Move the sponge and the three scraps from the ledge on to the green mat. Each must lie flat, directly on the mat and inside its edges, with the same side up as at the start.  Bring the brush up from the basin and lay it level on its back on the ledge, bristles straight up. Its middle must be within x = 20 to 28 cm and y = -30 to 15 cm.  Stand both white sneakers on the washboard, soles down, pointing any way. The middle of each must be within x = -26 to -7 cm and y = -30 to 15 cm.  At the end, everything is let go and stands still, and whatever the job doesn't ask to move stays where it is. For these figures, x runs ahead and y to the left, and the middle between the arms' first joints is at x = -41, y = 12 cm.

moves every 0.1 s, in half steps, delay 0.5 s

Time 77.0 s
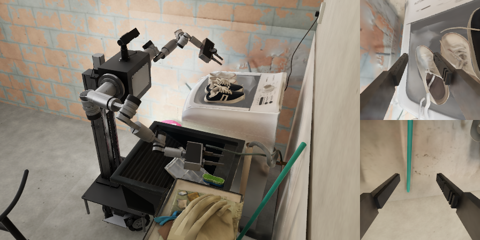C535 R555756533599512489511503599056e445686525 L576732762577563508478539411040e502703821

L469544479487494511500e524556472
L468542482484494510500e515562477
L469544490484492510500e510562479
L470542494485492512500e504560482
L471540498485492512500e501554485
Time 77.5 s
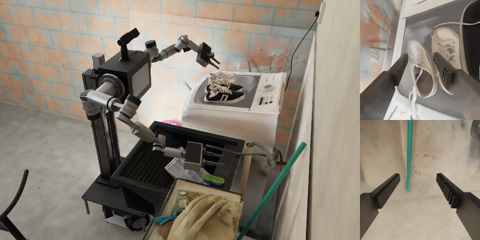C535 R555756533599512489511503599056e445686525 L570739756575565510482535408040e512712813

L475534501487492511500e498546488
L479530501489492510500e498538488
L484522502492494507500e497528492
L490514502495496504500e498518494
L494508500e499508498
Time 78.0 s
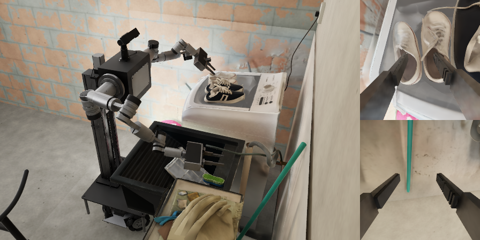C535 R555756533599512489511503599056e445686525 L563749753569572506487521403040e515726808

L496504499
hold
hold
hold
hold
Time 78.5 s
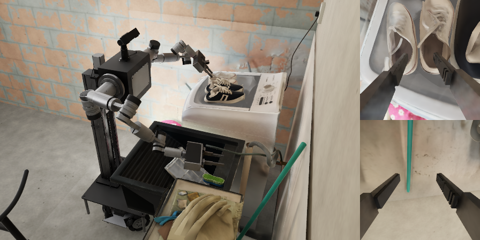C535 R555756533599512489511503599056e445686525 L560753754565576506491515402040e514733806

hold
hold
L501502497501500502488
L503504497501500502488
L503506497500500500494
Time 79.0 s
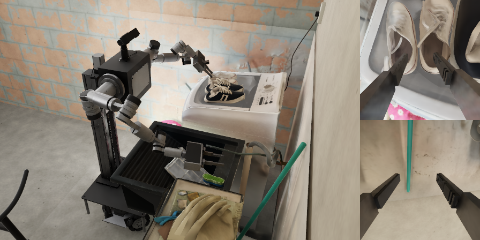C535 R555756533599512489511503599056e445686525 L560753754565576505491515401040e514733806

L502506499
L502504499
L502504499
L501504497
L501504497
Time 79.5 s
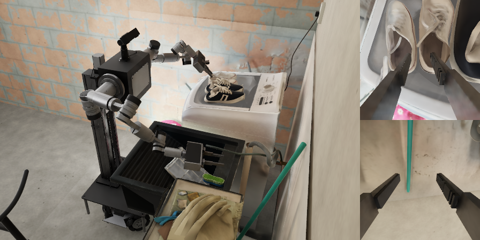C535 R555756533599512489511503599056e445686525 L560754754565576505491515401029e514733806

L502504499e498516494
L502504499e498516494
L501506497
L501504497
L502504499
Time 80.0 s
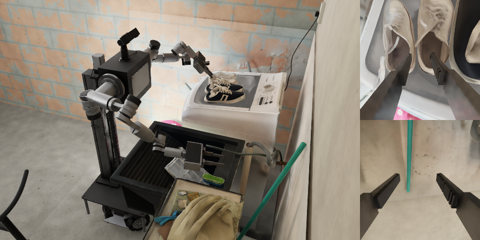C535 R555756533599512489511503599056e445686525 L560755753565576505491515401029e514734806

L502504499
L502504499
hold
hold
hold
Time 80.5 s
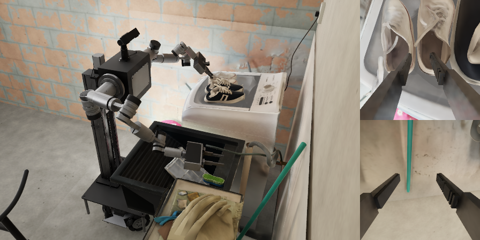C535 R555756533599512489511503599056e445686525 L561756753565576505491515401029e514736805

hold
L507508502
L517516505
L518520504
L518522502
L516520503
L515518505500500500487
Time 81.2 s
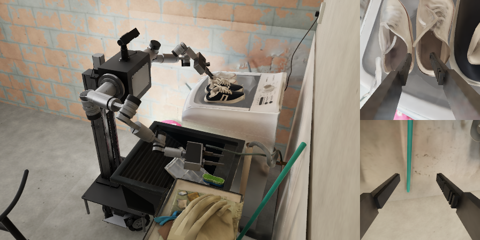C535 R555756533599512489511503599056e445686525 L562757753565576505491514401029e513736806

L514516510500500500487
L512514510500500500494
L512512509
L505506502500500500483e494510500
L500502500500500500483e499510496
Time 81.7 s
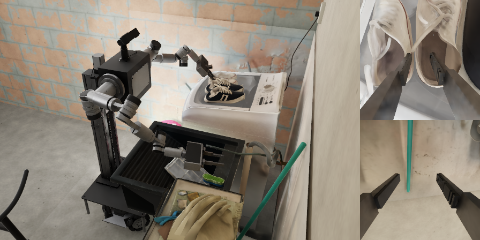C535 R555756533599512489511503599056e445686525 L566762753565576505491514401022e510738808

L498502501500500500493
L500500500500500500495
L500502500500500500495
L500500500500500500495
L500488500
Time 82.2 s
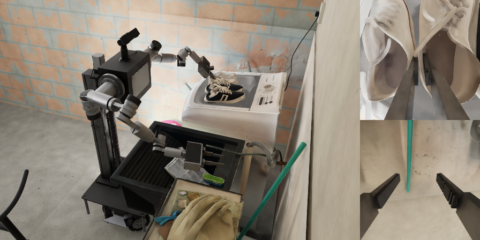C535 R555756533599512489511503599056e445686525 L568764755565576505491515402007e507738811

L500476500
L500474500
L502472499
L502472499
L500472500
L500484500
L502496499
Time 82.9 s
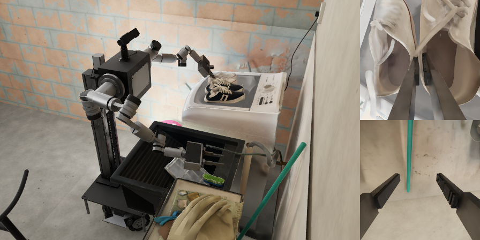C535 R555756533599512489511503599056e445686525 L568762755564577506490515402005e509738809

hold
hold
hold
L504490501498498501495e504496499
L516464496492496503495e517484487
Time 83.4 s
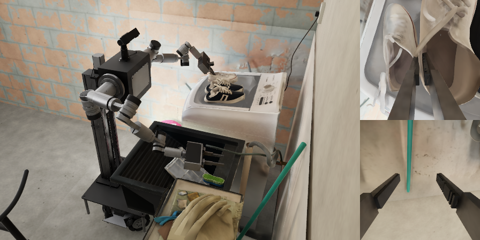C535 R555756533599512489511503599056e445686525 L568756755564576506491515402005e512736807

L526430488484496504495e534470477
L525402480478498504495e541458468
L518382472474502505495e546444464
L504372464470508507495e544434463
L489378464472514506495e535434468
L483402470480514503495e525444476
L486436480487510500495e513462484
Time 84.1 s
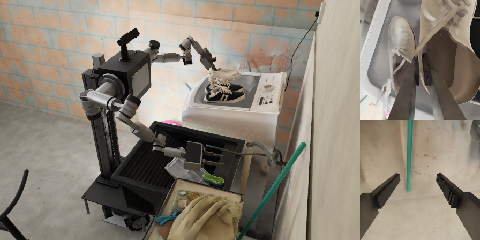C535 R555756533599512489511503599056e445686525 L572746754562579501493507401005e517731804

L492476490496506499495e504486494
L497496499
hold
hold
hold
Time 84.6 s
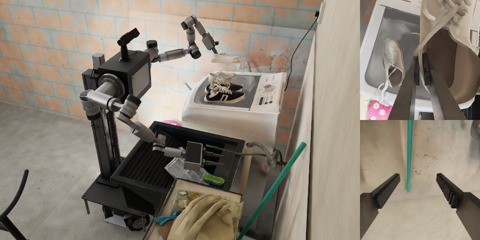C535 R555756533599512489511503599056e445686525 L571718746557579478485484402005e526717796

L502502487501502502495e504498494
L504510452501512504495e511498479
L504524405504524505495e520498461
L498538362505536509495e525498442
L486554322506546511495e531498421
L469570292507552512495e531500404
L443586276507556514495e527500388
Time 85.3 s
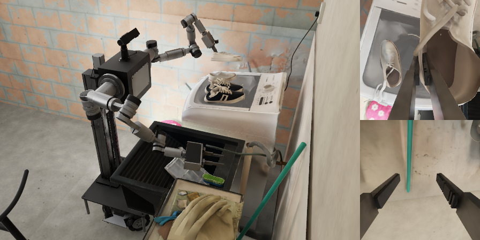C535 R555756533599512489511503599056e445686525 L570717743556579475481483403005e527715793

L415598267507556514495e520502375
L387612267507558514495e509504362
L363620278507558512495e495508359
L338626289504558511495e482510353
L326630315503554509495e467510359
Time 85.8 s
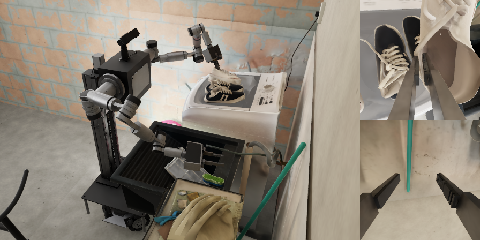C535 R555756533599512489511503599056e445686525 L566730698535585461447484417005e534715774

L317626339502550506495e454512363
L315618361499546503495e442512370
L323610388498542501495e436512383
L330598409497540497495e429512394
L348582423494536496495e429510411
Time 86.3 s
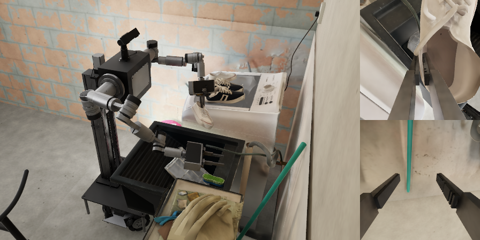C535 R555756533599512489511503599056e445686525 L532762638502590456413480455005e533717738

L373568444494530496495e436508430
L396552459495524498495e444506446
L428534473495516498495e459504464
L458518485497510497495e478504480
L485508495e491502493
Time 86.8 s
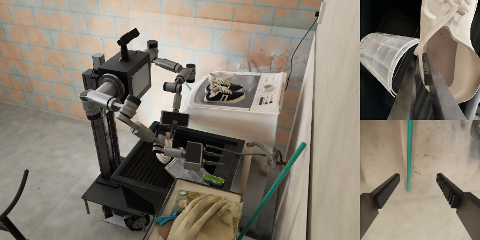C535 R555756533599512489511503599056e445686525 L486792605484589457402480494005e518720707

L497502499
hold
hold
hold
L500512500
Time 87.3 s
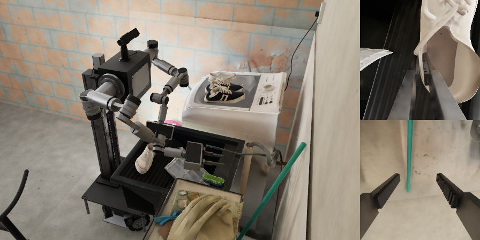C535 R555756533599512489511503599056e445686525 L465802597479588457402482511005e507721695

L500524500
L499526498
L500524500
L498522501
L500524500
L500522500
L498518501
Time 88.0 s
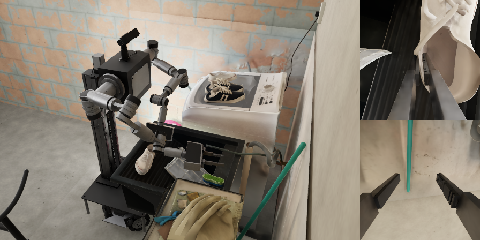C535 R555756533599512489511503599056e445686525 L465805596479588457402482511005e506723695

L500510500500500500527
L500502500501500502527
L500500500500500500519
L500500500500500500506
hold
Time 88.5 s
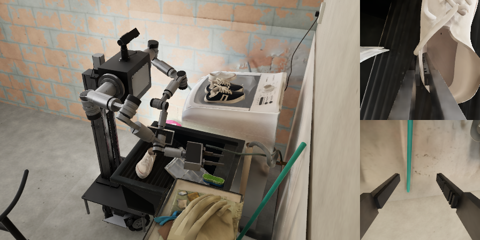C535 R555756533599512489511503599056e445686525 L465811596479588457402482511005e505726695

hold
hold
L503490503
L508478504
L508478504
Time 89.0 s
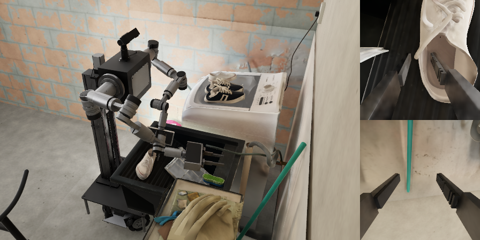C535 R555756533599512489511503599056e445686525 L465811596479587456402482512031e505727695

L510478503
L510474503
L508476504
L508478504500500500508
L510476505500498500508
L510474505
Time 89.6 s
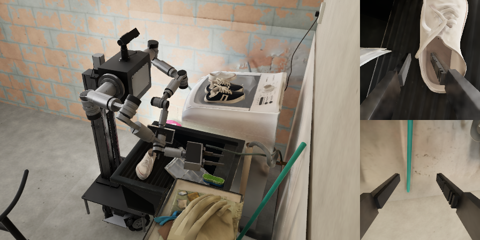C535 R555756533599512489511503599056e445686525 L466808596479587456402482512031e506725696

L510476503
L505488502
L503496501
hold
hold
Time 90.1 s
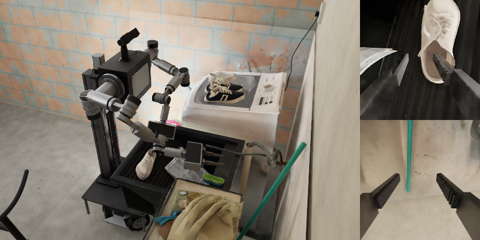C535 R555756533599512489511503599056e445686525 L468801598479587456402482511039e509721697

L504496505e506500504
L521486522503496503500e520498518
L546468545508490505500e540494539
L569450566510484505500e554490559
L587432585510480503500e565486578
L607414606509478501500e570484598
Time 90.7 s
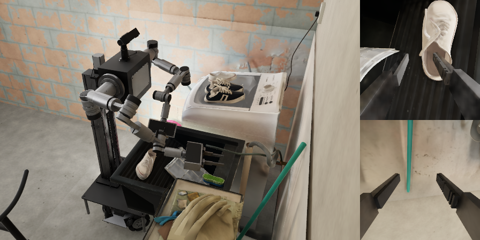C535 R555756533599512489511503599056e445686525 L469799598479587456402482511039e511719699

L619402622508474497500e567482614
L627394639504472494500e559480627
L634388657502470487500e550482642
L635388670501464478500e533482643
L631390684499462473500e520484648
